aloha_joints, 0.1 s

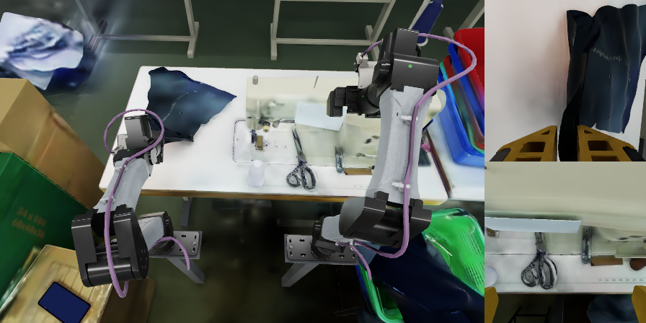R joints -12 77 97 -83 -6 -10, 274 -270 307, 47 1 -88, 0 -100 0, 93. L joints 11 58 30 -18 -1 -78, 286 286 108, 67 14 -72, 74 -8 67, 9. Camera -195 -9 838, 50 2 -86, 4 -100 0
[0.183, 1.019, 0.526, -0.317, -0.017, -1.358, 0.10, -0.204, 1.335, 1.692, -1.449, -0.100, -0.182, 1.00]

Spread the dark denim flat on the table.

[0.274, 0.893, 0.431, -0.306, 0.104, -1.251, 0.00, -0.204, 1.335, 1.692, -1.449, -0.100, -0.182, 1.00]
